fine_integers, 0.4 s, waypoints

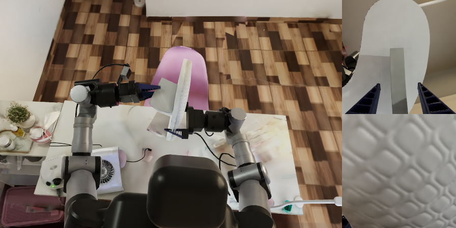R 445 40 270, -5 100 1, -100 -5 -2, 93. L 498 77 399, 21 -97 10, -21 5 98, 49. Camera -45 9 1191, 49 2 -87, 7 -100 2
44482,3997,26959,-12465,11623,12322,9317,49846,7719,39871,14819,121,3282,4942

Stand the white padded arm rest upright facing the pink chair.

44318,3793,26934,-13032,12262,11898,5276,47480,15753,39020,15704,-320,3539,6539
